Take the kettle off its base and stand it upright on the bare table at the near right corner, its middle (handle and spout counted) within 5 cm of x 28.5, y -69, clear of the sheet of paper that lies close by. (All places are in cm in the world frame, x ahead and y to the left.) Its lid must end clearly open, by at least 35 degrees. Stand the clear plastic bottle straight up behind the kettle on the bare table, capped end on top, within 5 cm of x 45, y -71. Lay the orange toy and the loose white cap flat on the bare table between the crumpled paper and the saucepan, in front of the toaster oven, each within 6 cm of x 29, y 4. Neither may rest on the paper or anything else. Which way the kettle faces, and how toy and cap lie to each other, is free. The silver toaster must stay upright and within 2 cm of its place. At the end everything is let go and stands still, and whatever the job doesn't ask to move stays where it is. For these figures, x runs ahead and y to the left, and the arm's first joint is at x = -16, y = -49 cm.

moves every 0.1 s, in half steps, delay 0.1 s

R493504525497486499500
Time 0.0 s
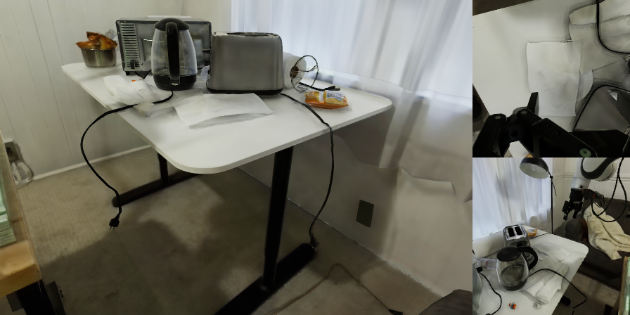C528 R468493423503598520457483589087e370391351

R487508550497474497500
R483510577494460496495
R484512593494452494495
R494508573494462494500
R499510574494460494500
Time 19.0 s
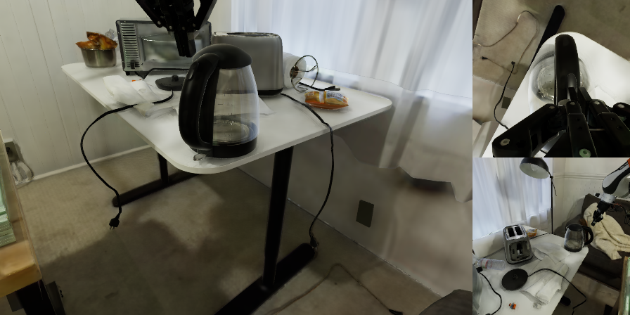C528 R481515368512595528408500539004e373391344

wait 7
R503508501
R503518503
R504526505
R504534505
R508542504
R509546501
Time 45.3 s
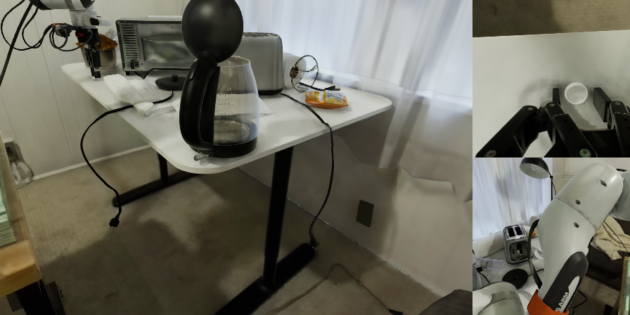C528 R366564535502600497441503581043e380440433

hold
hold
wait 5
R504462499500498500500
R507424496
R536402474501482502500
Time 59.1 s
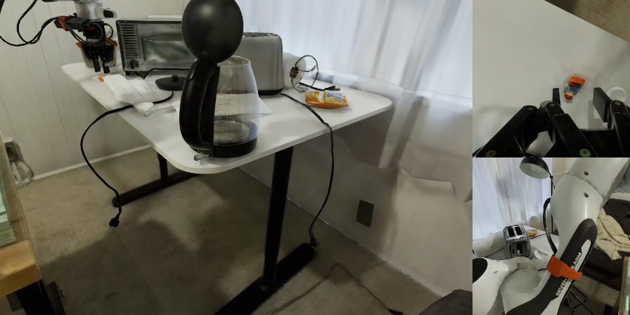C528 R378555524502600501411501546043e387425424

R595426448495500477507
R593444449495498477506
R593458455494498475500
R595464463494498475500
R595464469494498475500
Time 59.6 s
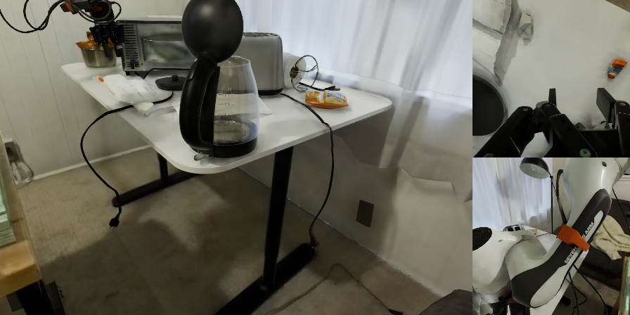C528 R397541517515599500412514546050e386415415

R599468481496500474508
R599472489496500474508
R599476495496500474506
R600482503496500474500
R601486514496502474500
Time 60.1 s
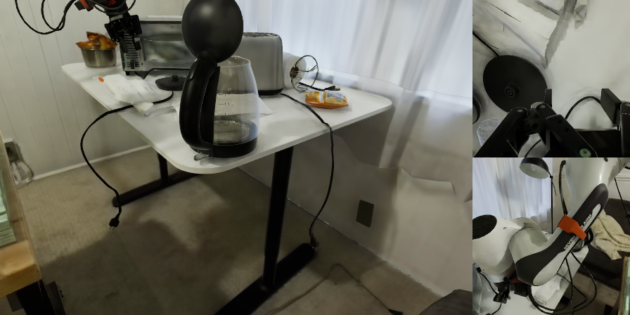C528 R415536514528596499414525544059e388413413

R602488522496502474500
R605490531496502474508
R605496538496502474508
R605502544496502474506
R605506546496502474500
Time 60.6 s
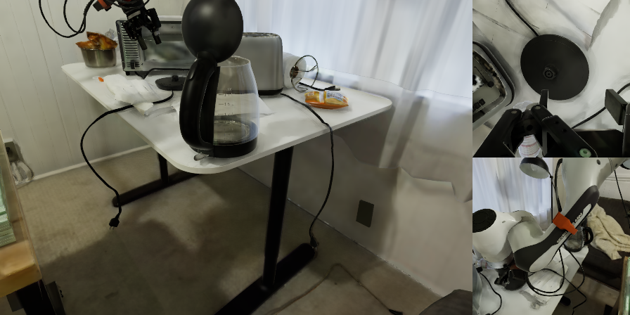C528 R431533514538592498417535544067e389414413

R608508547496502474500
R601508547496502474500
R579508542497500478500
R567508539496500480507
R558506536496500482507
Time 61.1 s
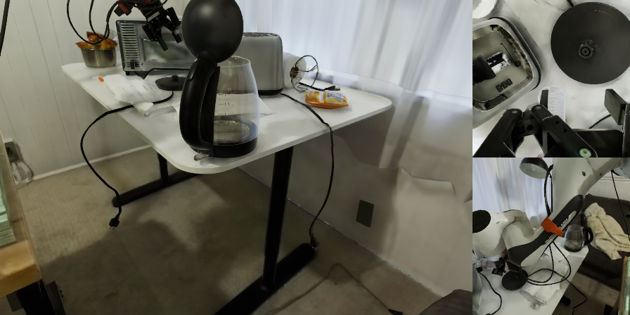C528 R447533518548588497422544544067e391419418

R555504535497500484506
R552504531497500484500
R545506529496500487500
R540508527496500487500
R536508526496500487500
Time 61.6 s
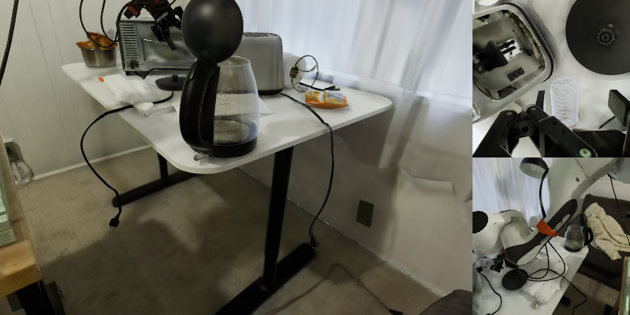C528 R455532520552585497424548545074e393421420

R533508525496500487500
R533506525496500489500
R533506525496500489500
R526506523496500489500
R521506520497500490500
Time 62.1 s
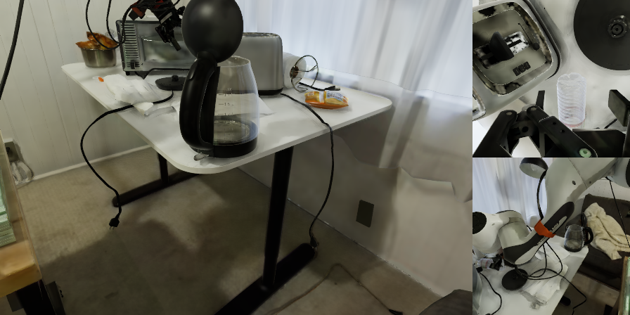C528 R459532521554584496426550545074e393423421

R517508520495498491500
R514508518495500491500
R514508518495500491500
R512508519496498493500
R509506520498498494500
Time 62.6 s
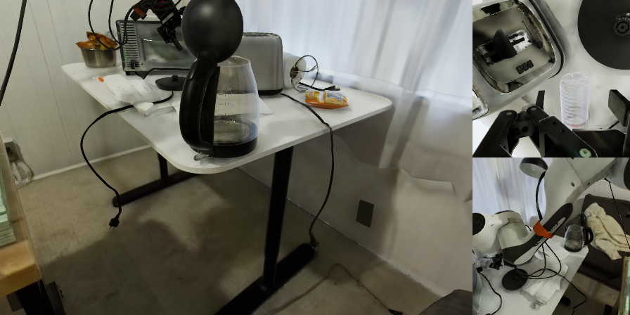C528 R460533521556583495427552544073e393424422

R506502517
R502496514
R500494506
R499494503
R497496499
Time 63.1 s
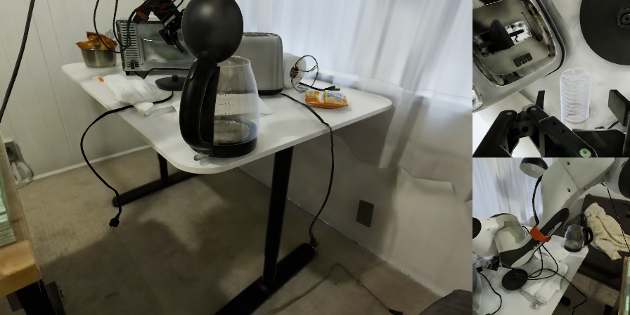C528 R461534524558582495427554543073e394427424

R499498496
R498500494
R498500494
R498500494
R498500494
R498500494
R498500494
R498500494
R498498494
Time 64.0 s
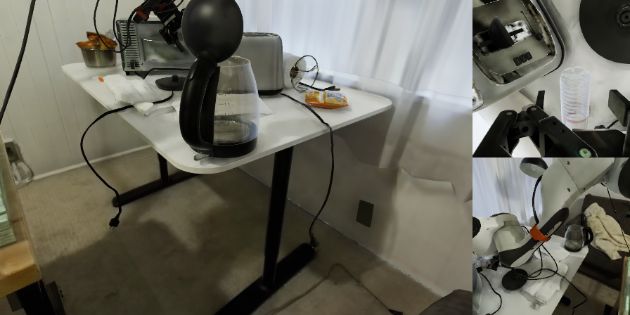C528 R461534524557582495428554543073e394428424

R496498495
R511518509
R524538524
R539556536
R550574551
R553576559
R551574561
R546568559
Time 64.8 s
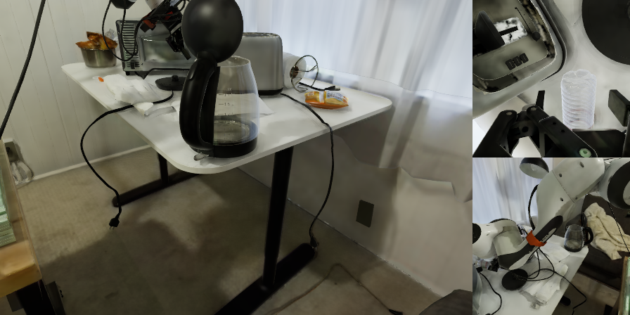C528 R467541525558581493429554545073e397435427

R543560555503494501500
R542556552503494501500
R541556550501494502500
R529544545501494504500
R526544542501494504500
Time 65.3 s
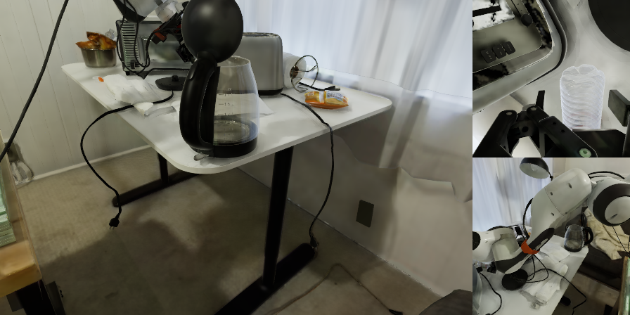C528 R474550529559581493430555545073e400446431

R521540539501494504500
R520538536501494504500
R512532532499494504500
R512530530499494504500
R509530529499494504500
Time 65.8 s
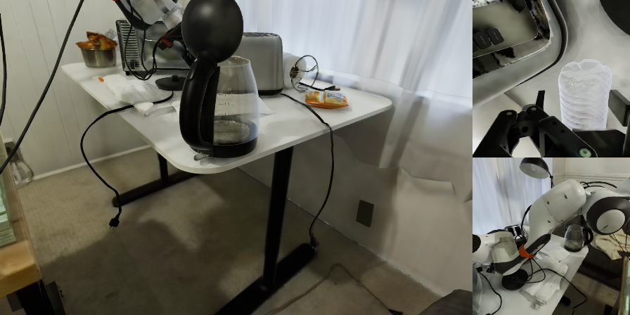C528 R478554531559581494430555545073e403453433

R509528529499496504500
R509530527499496504500
R508530525499496504500
R507528523499496504500
R502524520497496505500
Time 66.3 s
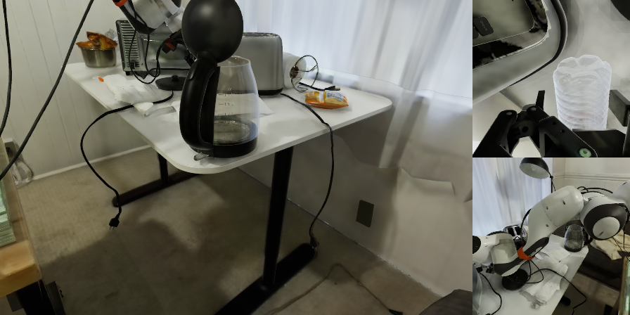C528 R481557533559581495430554545073e404458433

R500520519497496505500
R495516518497494505500
R493514517497494505500
R492514515497494505500
R492512515497496505500
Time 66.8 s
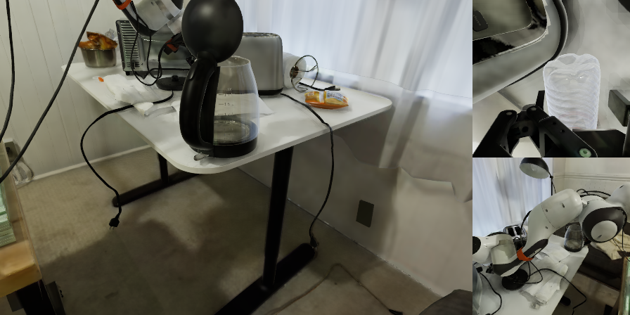C528 R482559534558581495429554545073e405461433

R495510516499496503460
R499502517500496500460
R501494515502498499460
R501492508501500497460
R501494504501500497460
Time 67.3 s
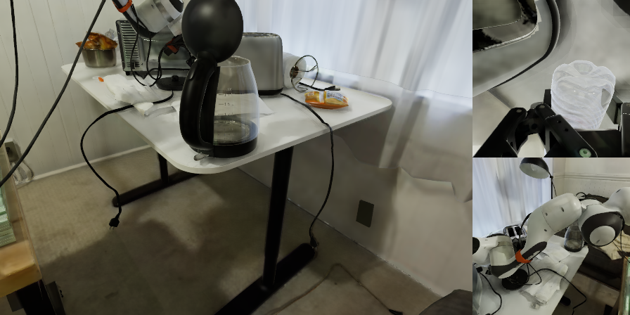C528 R481560535557582495427553543059e405464434

R500494500499500498460
R500494500499500498460
R501494497
R501496497
R503496497
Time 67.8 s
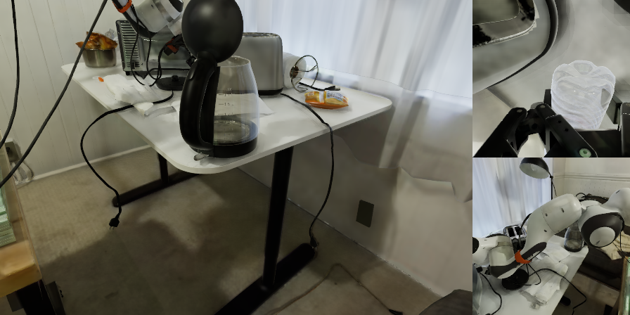C528 R481560536557582496427553543059e404465434

R501498497
R501498496
hold
hold
hold
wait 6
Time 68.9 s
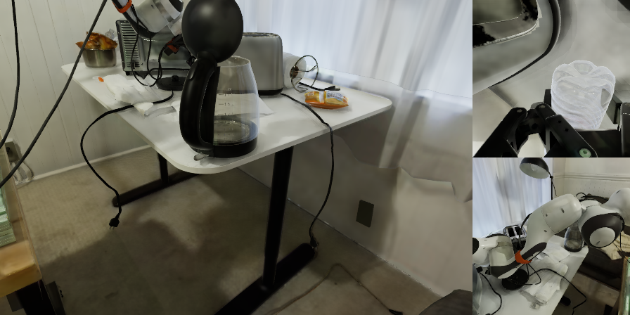C528 R481560536558582495427554543059e404465434

hold
hold
hold
hold
hold
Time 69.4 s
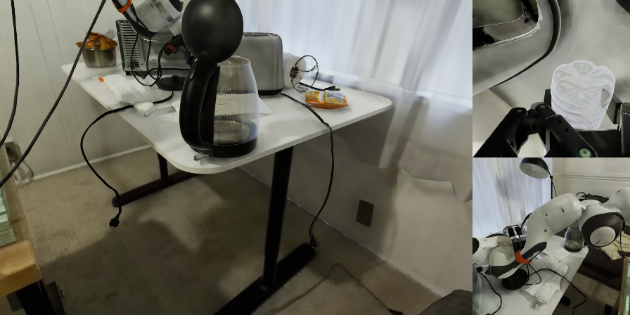C528 R481560535558582495427554543059e404464434

hold
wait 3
R501502504
R501500504
R495472504
R490444503
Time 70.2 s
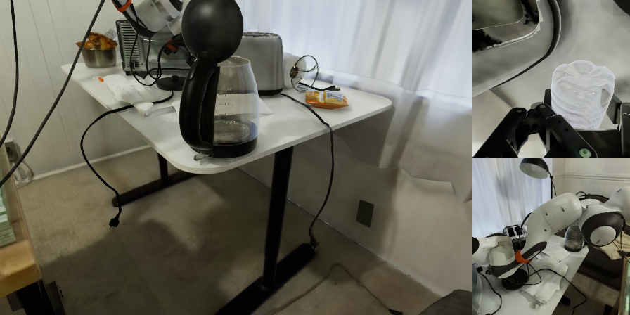C528 R481559535557582495428554543059e404462434

R477420495503500501490
R465408484
R447418465503506503490
R432432451504508505490
R425448442504508505490
